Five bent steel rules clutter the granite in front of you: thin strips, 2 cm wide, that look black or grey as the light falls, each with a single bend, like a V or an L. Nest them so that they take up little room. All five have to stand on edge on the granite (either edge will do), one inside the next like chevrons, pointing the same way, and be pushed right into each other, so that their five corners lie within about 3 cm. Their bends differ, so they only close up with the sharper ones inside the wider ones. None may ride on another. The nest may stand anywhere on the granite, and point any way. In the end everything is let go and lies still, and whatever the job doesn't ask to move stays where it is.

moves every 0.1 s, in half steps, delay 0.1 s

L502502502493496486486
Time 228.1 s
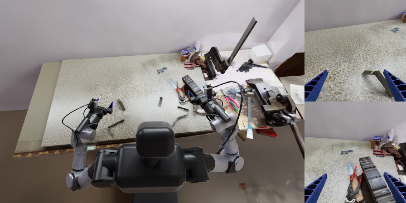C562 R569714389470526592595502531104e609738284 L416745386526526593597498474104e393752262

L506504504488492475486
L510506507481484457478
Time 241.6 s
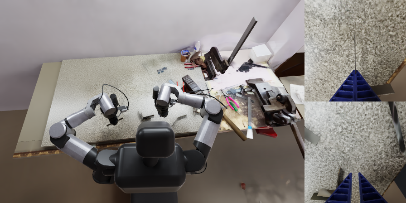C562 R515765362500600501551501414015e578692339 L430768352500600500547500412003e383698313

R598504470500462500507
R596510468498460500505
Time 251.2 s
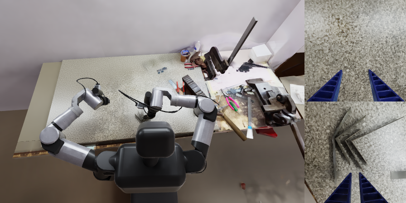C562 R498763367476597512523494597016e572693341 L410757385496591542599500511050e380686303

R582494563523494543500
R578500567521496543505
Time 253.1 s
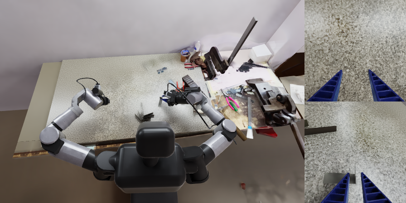C562 R515767401424556532522475594022e601719321 L410757385496591542599500511050e380686303

R502500504500502500477
R500502500500500500477
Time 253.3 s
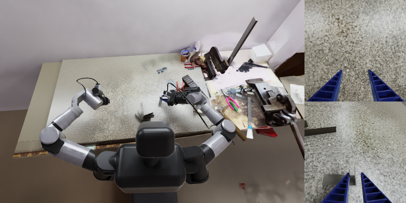C562 R515767402424556533523476594016e601721321 L410757385496591542599500511050e380686303

R500500500500500500491
hold
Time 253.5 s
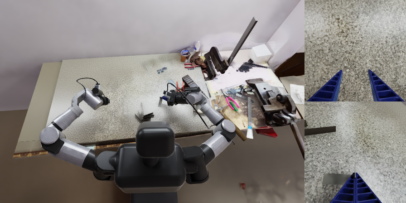C562 R515768402424556533523475594002e600721321 L410757385496591542599500511050e380686303

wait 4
R500488500
R500476500
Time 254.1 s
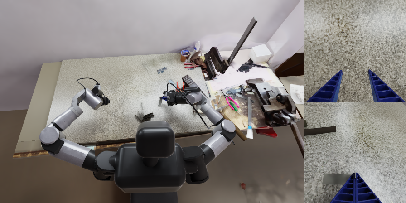C562 R515767402424556533523476594002e601720321 L410757385496591542599500511050e380686303

R496458496494506500498
R494448492486512501498e504480504
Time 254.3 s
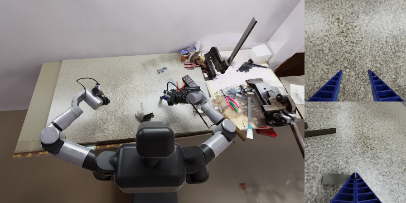C562 R515765401424557533524478594002e601719321 L410757385496591542599500511050e380686303

R494466494494506500498e500492502
R494486500
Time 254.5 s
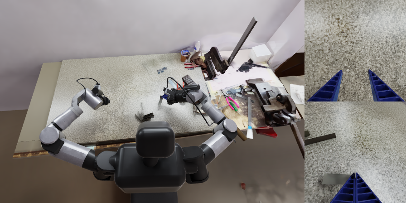C562 R515761401426558533528482594002e601717321 L410757385496591542599500511050e380686303

hold
hold
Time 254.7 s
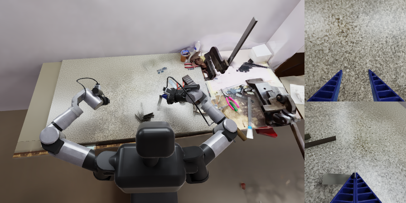C562 R514759401425558534528482594002e601717321 L410757385496591542599500511050e380686303

hold
R498498496488512499498
R493496490476524499498
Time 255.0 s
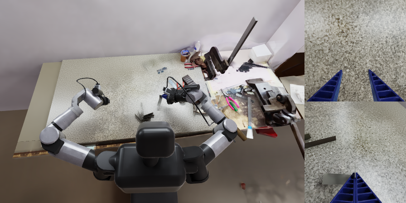C562 R514759401426558534531484594002e601716322 L410757385496591542599500511050e380686303

R485490483462538500498
R483492477450550501498
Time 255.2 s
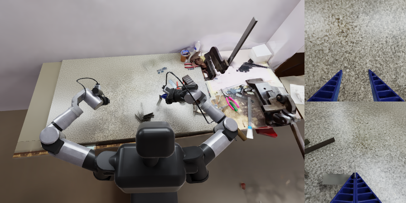C562 R514759400429561535538491592002e601715322 L410757385496591542599500511050e380686303

R481490477446552501498
R481492477446552501498
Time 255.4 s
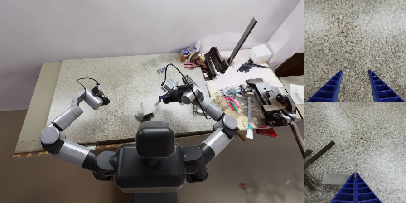C562 R512758397437569536559514579002e599710325 L410757385496591542599500511050e380686303

R481496479446552501498
R481498479446552499498
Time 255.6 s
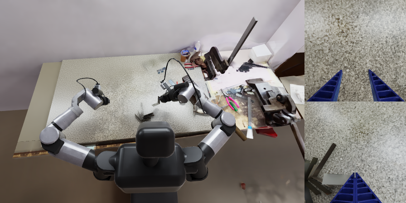C562 R510758394443576533574529561002e595707329 L410757385496591542599500511050e380686303

R481502479446552501498
R481502479446552501498e452502533
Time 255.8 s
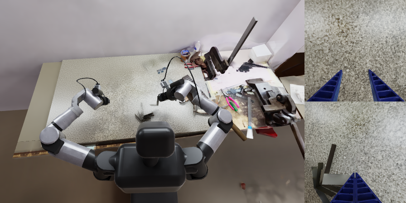C562 R508758392449582527584540537002e591705333 L410757385496591542599500511050e380686303

R483508479444554501498e452506529
R479504479446554503498
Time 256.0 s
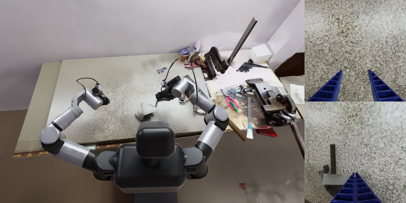C562 R507759389453586519589545510002e586705336 L410757385496591542599500511050e380686303

R483510479446554501498
R481514479444554501498
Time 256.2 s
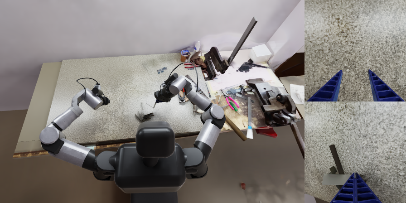C562 R505760387455589510587546482002e581706338 L410757385496591542599500511050e380686303

R483516479444554501498
R483518479444556501498
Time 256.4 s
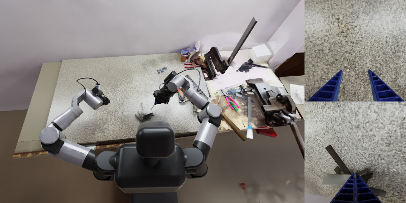C562 R502762384456590500580540456002e577706340 L410757385496591542599500511050e380686303

R483522479444556501498
R483524477444554501498
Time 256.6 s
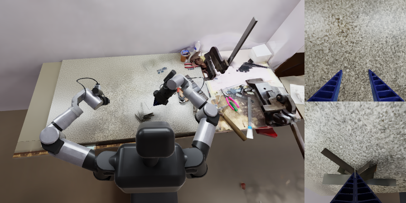C562 R500763382454589491568528432002e574708341 L410757385496591542599500511050e380686303

R487524481454544501498
R489522485464534502498e492532498
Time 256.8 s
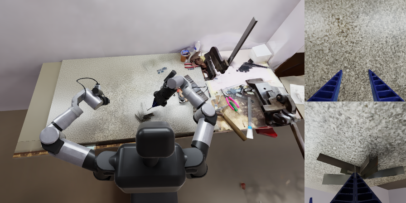C562 R498766380451586483553514416002e572710342 L410757385496591542599500511050e380686303

R493514488474524502498e496526498
R496508492484514501498
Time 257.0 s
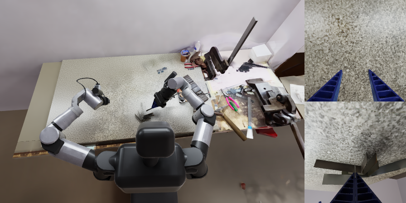C562 R498767379449584480545506411002e572712342 L410757385496591542599500511050e380686303

R496512496494506500498
R498524496
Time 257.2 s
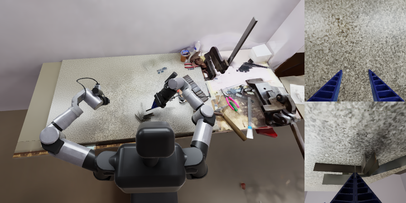C562 R497769378448582478539500408002e572714341 L410757385496591542599500511050e380686303

R500530498
R498532498
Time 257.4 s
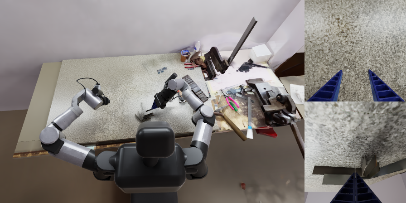C562 R497771378448582478539500408002e572715341 L410757385496591542599500511050e380686303

R500528498
R500524498
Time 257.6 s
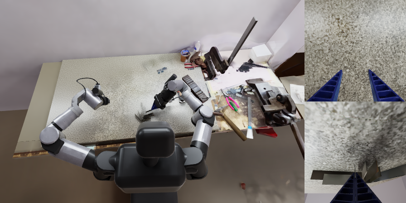C562 R497774378448582478539500408002e571717341 L410757385496591542599500511050e380686303

R500514500
R500506500
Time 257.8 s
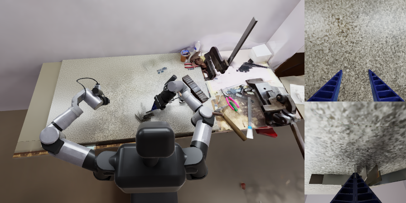C562 R497776378448582477539500408002e571717341 L410757385496591542599500511050e380686303

hold
hold
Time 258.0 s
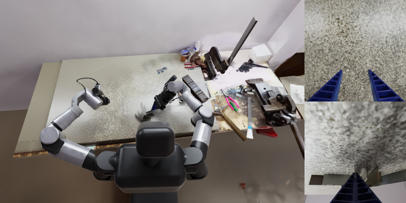C562 R497776378448582477539500408002e571718341 L410757385496591542599500511050e380686303

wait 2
R500504498500500500514
R500504500500500500508
R500476500
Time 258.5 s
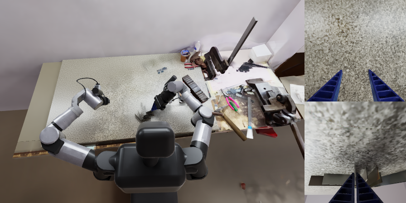C562 R497777378448582477539500408008e571718341 L410757385496591542599500511050e380686303

R500450500
R494444498500506498522
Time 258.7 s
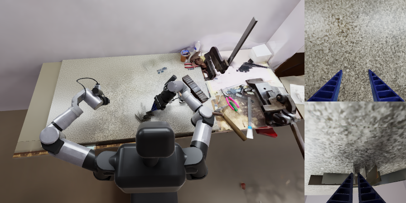C562 R497774378448582477539499408010e571717341 L410757385496591542599500511050e380686303

R492454496500510494522
R481470489501526482535
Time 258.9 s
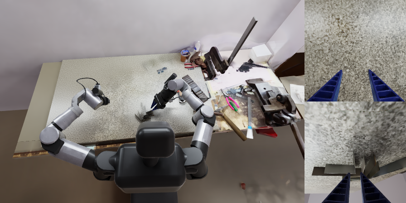C562 R497769377449583478536498407025e573714341 L410757385496591542599500511050e380686303

R473484484500540470525
R468490472500542466536
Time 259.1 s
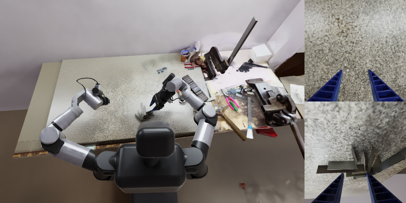C562 R495767377451586483526495404043e574712341 L410757385496591542599500511050e380686303

R466492474500546466525
R466494474500546466536
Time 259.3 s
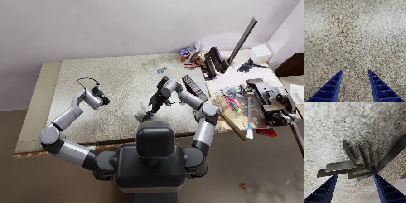C562 R492767374463592491502491400072e573707342 L410757385496591542599500511050e380686303

R466498472500546464525
R468502472500546462513e417474517
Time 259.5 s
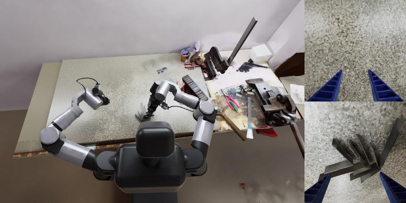C562 R488767372474597496482491402095e568702343 L410757385496591542599500511050e380686303

R468502474500546464500e403480512
R473502482500536472500
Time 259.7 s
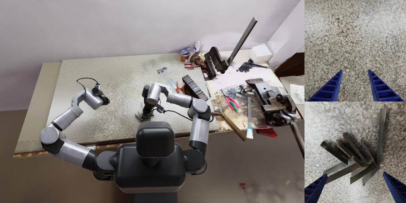C562 R485767369488599499463494407102e559700345 L410757385496591542599500511050e380686303

R481502491501528478500
R492500496499516490500
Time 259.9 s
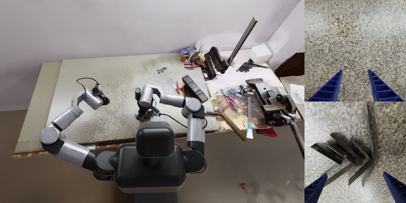C562 R482768367497600500452498412102e551698346 L410757385496591542599500511050e380686303

hold
R502498502
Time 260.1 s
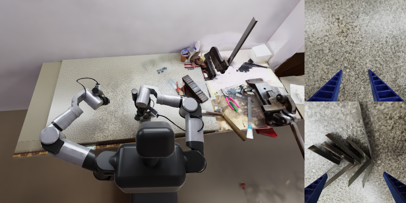C562 R481768366500600500449499414102e548698346 L410757385496591542599500511050e380686303

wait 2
R502520500
R502544500
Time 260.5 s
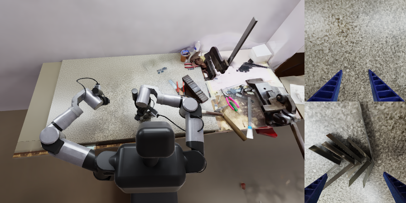C562 R481768367499600500448499414102e548698346 L410757385496591542599500511050e380686303

R504552498
R500544496
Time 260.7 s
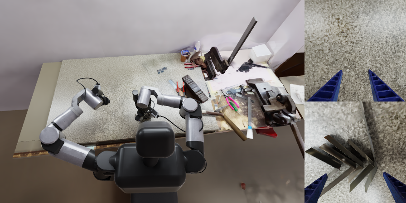C562 R482773367499600500448500415102e548700346 L410757385496591542599500511050e380686303

R498526494500498500493
R495514490500498498493
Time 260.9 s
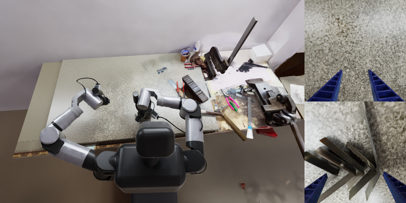C562 R482777367500600500448499415101e548702346 L410757385496591542599500511050e380686303

R493506488500498500481
R493502486500500500484
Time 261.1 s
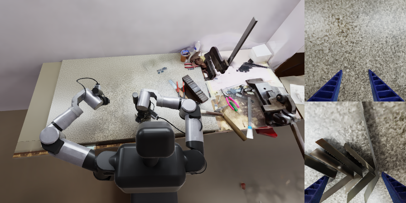C562 R481778366500600500448500414093e548702346 L410757385496591542599500511050e380686303

R491500487500500500477
R491502487500498500484
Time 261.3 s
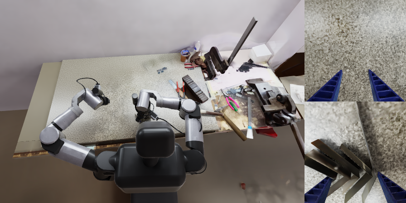C562 R481778365500600499448499415078e548702346 L410757385496591542599500511050e380686303

R491502485500498500478
R491500485502500500484
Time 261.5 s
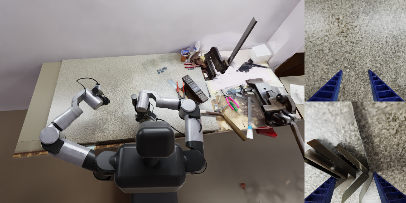C562 R480778363500600499448499414063e547703346 L410757385496591542599500511050e380686303

R491500485502498500477
R489500485500498500484
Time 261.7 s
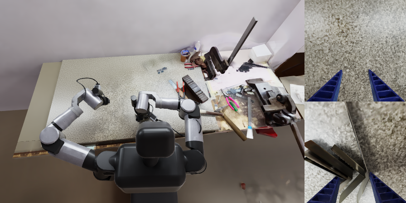C562 R480778362500600500448500415049e547702346 L410757385496591542599500511050e380686303

R489500487500500500477
R491500485500498500484
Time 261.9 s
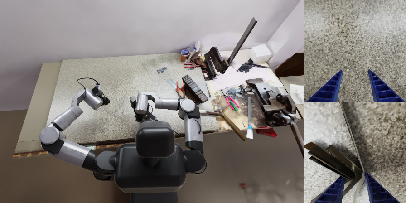C562 R479778361500600500448500415034e546702346 L410757385496591542599500511050e380686303

R495500490500498500485
R498500494500498500490
